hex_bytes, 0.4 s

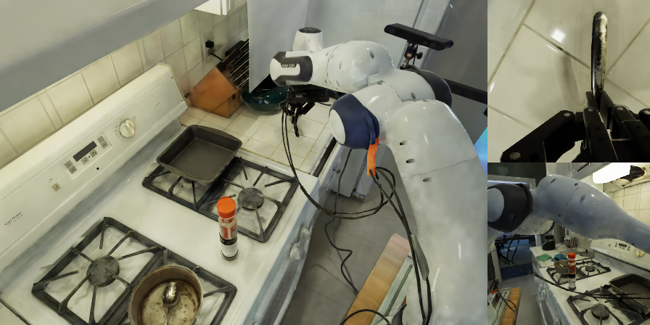R 196 736 949, -1 100 2, -100 -1 -8, 11. Camera 781, 0 71 70, 100 -1 0

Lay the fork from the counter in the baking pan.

7FD7FD6947F57F880AFEC
